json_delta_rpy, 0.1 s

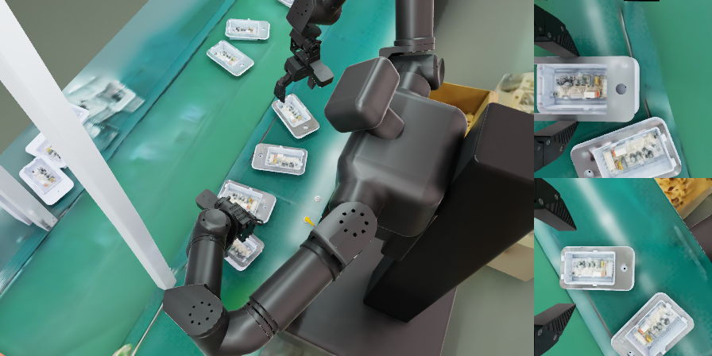R 331 -314 118, 5 -3 -100, 53 85 0, 107. L 280 212 43, 3 -1 -100, -28 -96 0, 94. Camera -8 586 1219, 23 -45 -86, -90 -44 -1

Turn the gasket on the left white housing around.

{"right": {"grip": 1.00}, "left": {"position": {"x": 0.1, "y": -0.4, "z": -3.7}, "rotation": {"roll": -0.1, "pitch": 0.0, "yaw": 0.1}, "grip": 0.81}}
